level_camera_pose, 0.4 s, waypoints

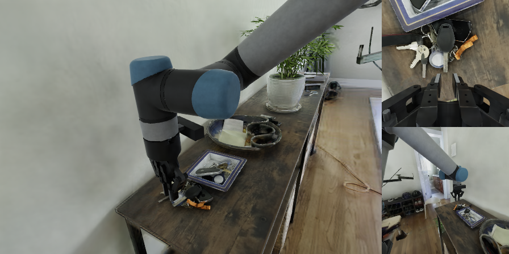R -76 345 387, 1 100 0, 62 0 -79, 19. Camera 410, -3 43 90, 100 8 0
R481586347501600500562500421019

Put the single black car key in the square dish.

R481595347
